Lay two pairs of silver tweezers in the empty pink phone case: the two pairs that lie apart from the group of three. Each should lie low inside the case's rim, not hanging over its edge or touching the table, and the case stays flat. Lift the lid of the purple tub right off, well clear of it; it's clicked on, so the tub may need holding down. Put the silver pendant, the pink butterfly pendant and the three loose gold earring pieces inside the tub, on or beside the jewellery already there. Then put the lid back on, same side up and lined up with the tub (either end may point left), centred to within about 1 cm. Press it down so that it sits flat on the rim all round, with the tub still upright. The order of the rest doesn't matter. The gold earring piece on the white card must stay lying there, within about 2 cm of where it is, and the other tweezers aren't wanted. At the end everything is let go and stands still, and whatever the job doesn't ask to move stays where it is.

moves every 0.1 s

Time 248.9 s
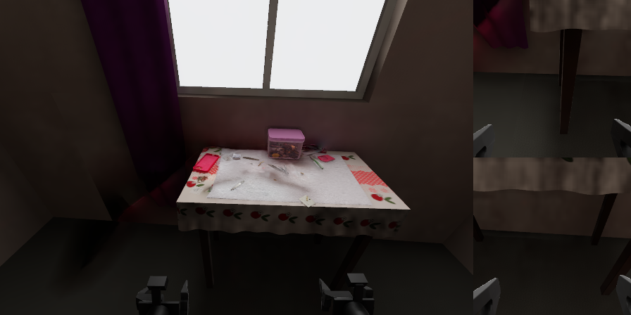C532 R579661327501538593600497500090e573649169 L452661325499537593600501501089e459648166 E500531

R494483498497493497500 L501489501496500500500 B500500498
R487468495494486495500 L502480501492500500500
R486454495495483493500 L502469504492500500500
R486454496495483492500 L502468505492500500500
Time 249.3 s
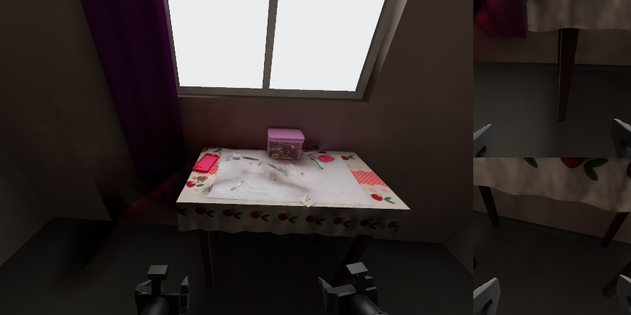C532 R574651326489544589598492516090e584649171 L453655324500546589600501500089e459650169 E500531

R486457495493483493500 L501470504491500500500
R485456496493482493500 L501471504492501500500e474509527
R486454497495482492500 L501470504492500500500e379491537
R487454496494482492500e658428567 L500470504491502502500
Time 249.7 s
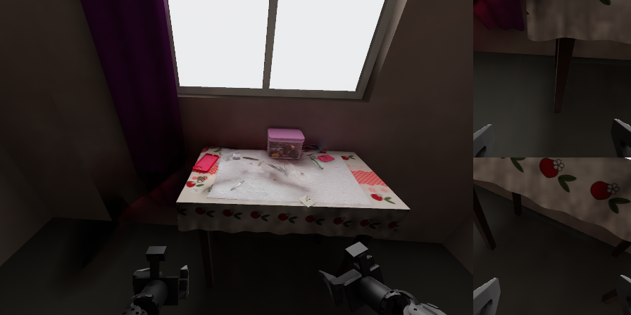C532 R569634324474552582592487537090e605648182 L454644326500554584600498501089e452653179 E500531

R484451492491479490500e675397584 L500470501487501503500e336466563
R477444487488474488500e685367603 L501465499483502503500e334456580
R475431485486469485500e683336615 L501457499480502503500e349445581
R474419482484465483500e677308625 L499455497480505503500e362433576
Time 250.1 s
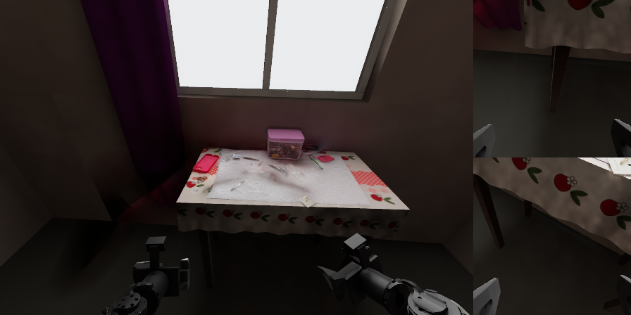C532 R565626325466553578587486547090e626638192 L455637328502557582600494501089e428649187 E500531

R484447483486476486500e657321600 L497473493481502506500e394444560
R485444480484473483500e646312603 L495476492482503506500e408442552
R490460480484476483500e631314591 L496486492482502507500e432446539
R490453478482473481500e617310593 L494481495486504505500e445443532
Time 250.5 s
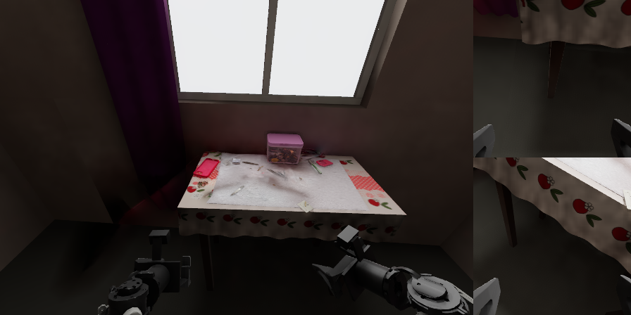C532 R559618327457556571579485559090e644623206 L456633328503567574600495500089e411640199 E500531

R497463480484477482500e603317581 L494485498490502505500e468452519
R503476481485481483500e589328569 L494490501493499505500e490463507
R503472480484478481500e575338567 L498485501495500501500
R509483483485482483500e562352555 L500486499495501500500
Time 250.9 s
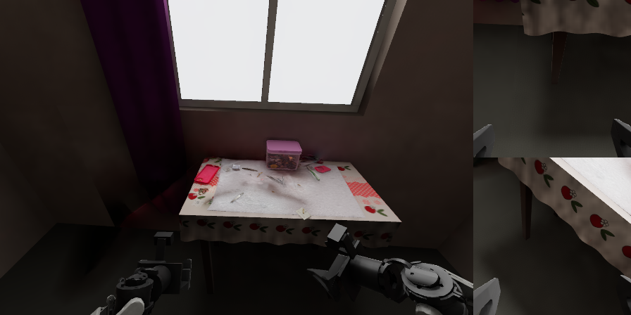C532 R554620323452562562569484570090e657612216 L456643328503574567600498498089e404641204 E500531

R514491488488487485500e550369543 L498489500495499502500
R513482488488484484500e538384541 L497484501496500501500
R515490492490488487500e528403530 L499486500496500500500
R515495495492491490500e520419521 L500488501496499502500
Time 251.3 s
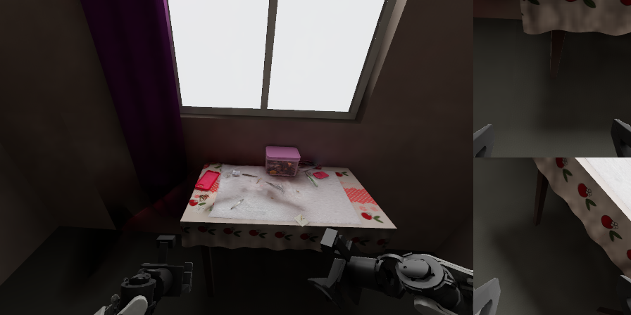C532 R551624314451570552560484578090e662596218 L455648325504577564600498497089e400640202 E500531

R508484495491487489500e512431525 L498485501496501501500
R508486498494490491500e507444518 L500485500494499501500
R500471499494487491500e502452525 L499478501496502500500
R500479500495490493500e500459519 L497484501496500501500
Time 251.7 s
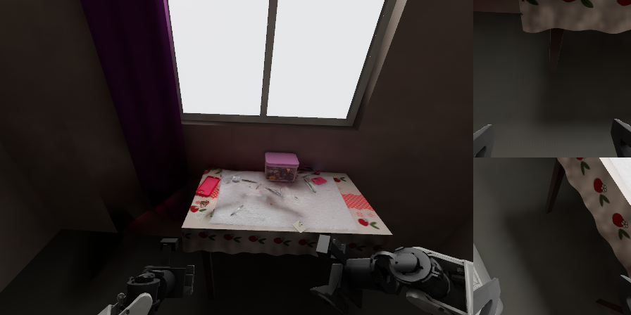C532 R553627316450577539547486587090e667588230 L457653327504580560600497498089e403639203 E500531

R500486501497494496500e499464512 L498489501494498503500
R496476501496490495500 L497485501496500501500
R497477501497493496500 L501486499495501500500
R498480505500498498500 L498487501495498503500
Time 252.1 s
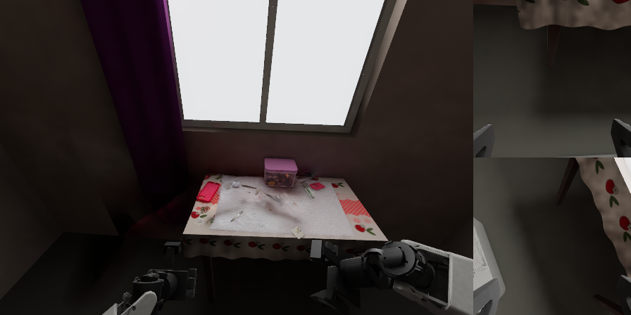C531 R553632316451581532537486592090e667588235 L457660327503583556600497498089e404640205 E500531

R493473500498493497500 L496483502496500501500
R495483495495493497500e497468512 L500485499495500500500
R496483503499497499500e498468509 L499488500495499503500
R496470506499494497500 L496484502496500502500
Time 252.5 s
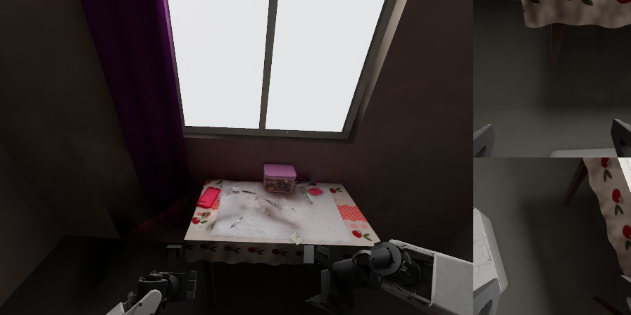C531 R549635316452584525530489595090e664587239 L456665330503586552600498498089e402638209 E500531

R497478500497494497500 L500486500495500500500
R496484502499497499500 L499487501496498502500
R494474500498493497500 L496483501496500501500
R496482495496494497500 L501486499495501500500
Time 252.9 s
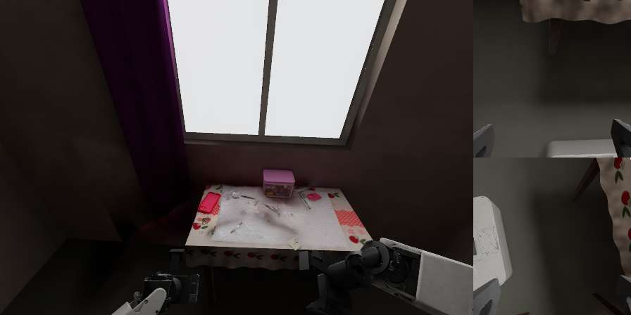C532 R548642312453587517521493598090e663591241 L458673327504588547600497498089e404641208 E500531

R495483503e496470509 L497488501496499503500
R493474502498493497500e494466518 L494482503496500502500
R497479498496493496500 L500484499494499501500
R491462504498490496500 L497477502496501500500
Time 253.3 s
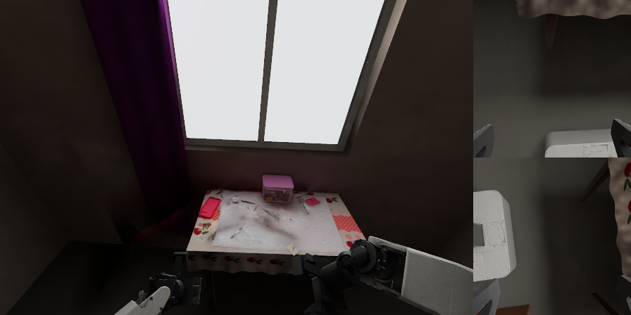C531 R545642312455589510512495599090e659588245 L457676328505590543600496497089e401638212 E500531

R493473501497493497500 L494483502496500501500
R496485503 L498488500495498503500
R494479500497494497500 L496484501496500501500
R495483494496494497500 L501486499495500500500
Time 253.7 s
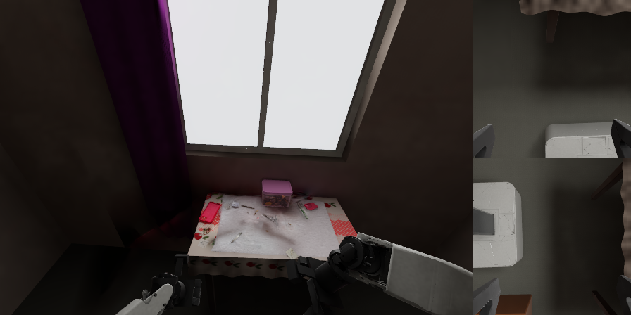C532 R543649310458591502503499600090e657592250 L456685328504592539600497499089e402641212 E500531

R495483503e495470508 L497488501495499503500
R499491504e498478502 L493492502498498504500
R502497499 L498495499498499502500
R502498501 L500498498
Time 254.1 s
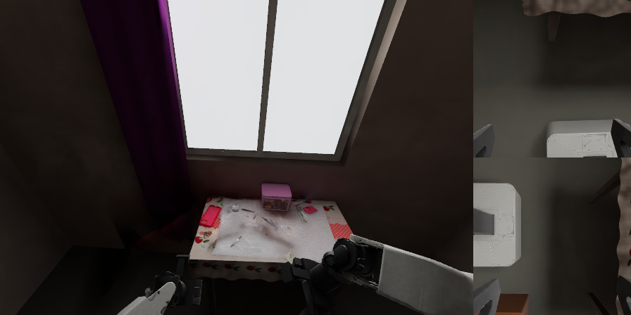C531 R544653312457590502499498600090e659594255 L459690329502593537600498500089e407643214 E500531

L499500498
L498501498
Re500500500 L499499499e500499499
R499500498e500503500 L499498499e498502499
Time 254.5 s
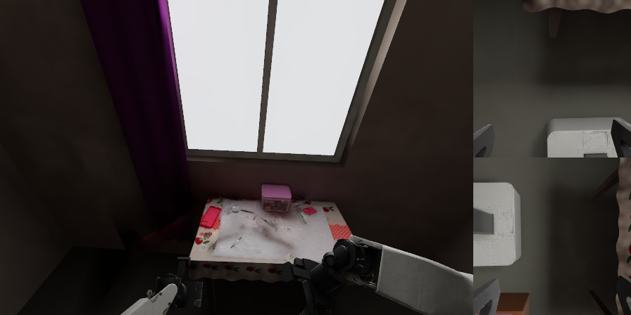C532 R542653313458591502502499600090e656592253 L457690330502594535600498499089e404641216 E500531

R500502498 Le498504499
Le499504499
Le499504500
Le499504499
E499655
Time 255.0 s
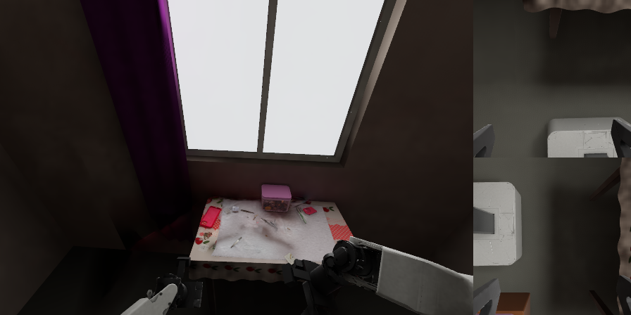C532 R543653313458591502502499600090e656593253 L457690330502594535600499499089e404641216 E500531

E499655
E499609
E499535
hold
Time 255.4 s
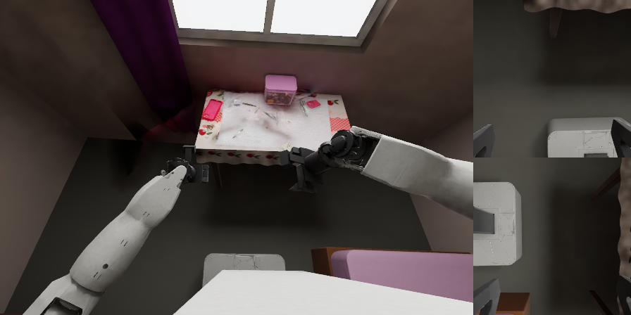C562 R541642312458591502502499600090e655582253 L455679329502594535600499499089e403631215 E500562

hold
B505499499
B510497500
B515496500
B518495500
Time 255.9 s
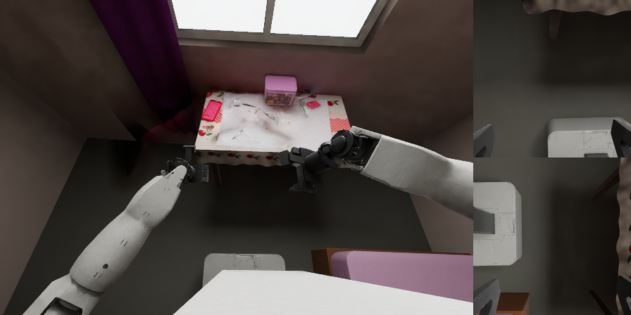C562 R541643313458591502502499600090e655582254 L455679330502594535600499499089e403631216 E500562

B519495500
B519495500
B519495500
B519494500
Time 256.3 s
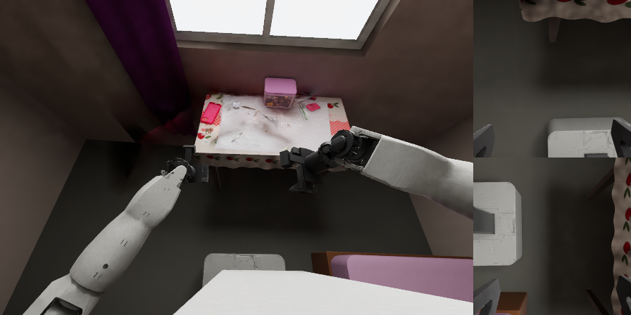C562 R544648309458591502503499600090e658587249 L459685326502594535600499498089e405636213 E500562

B519494500
B519494500
B519494500
B519495500
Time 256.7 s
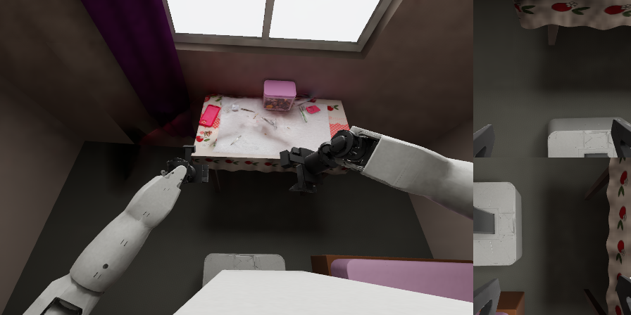C562 R543647310458591502502499600090e657587250 L457684328502594535600499498089e404635214 E500562

B519495500
B519495500
B519494500
B519494500
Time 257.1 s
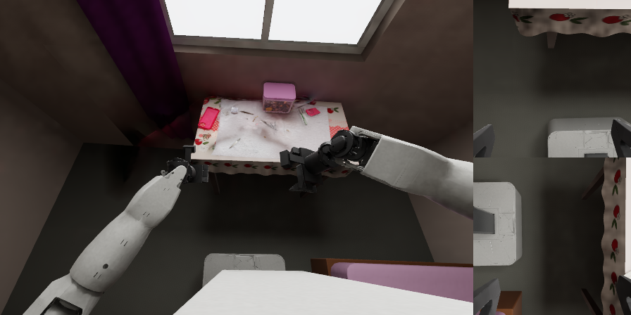C562 R546640310458591501501499600090e660579252 L460677326501594535600499500089e408628211 E500562

B519494500
B519494500
B519494500
B518495500
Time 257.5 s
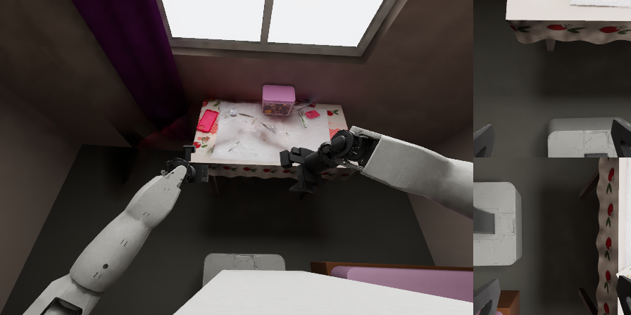C563 R538648309458591502502499600090e652587249 L452685327502594535600499498089e399636213 E500562

B519495500
B519495500
B519494500
B519494500
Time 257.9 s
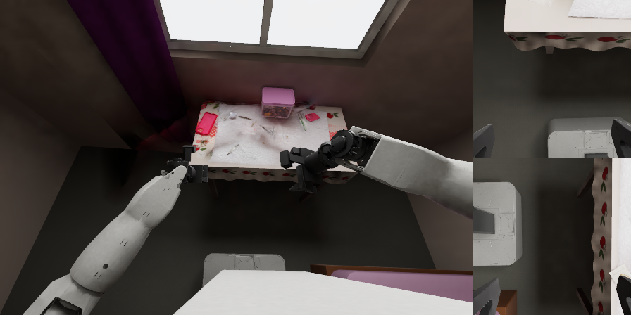C562 R543646310458591502502499600090e657585251 L457683327502594535600499499089e404634213 E500562

B519494500
B519494500
B519495500
B519495500
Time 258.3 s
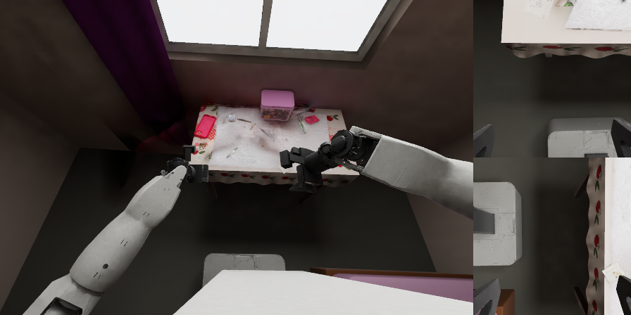C562 R548648314458591502502499600090e661587254 L462684331502594535600499499089e409636217 E500562

B519495500
B519494500
B519494500
B519494500
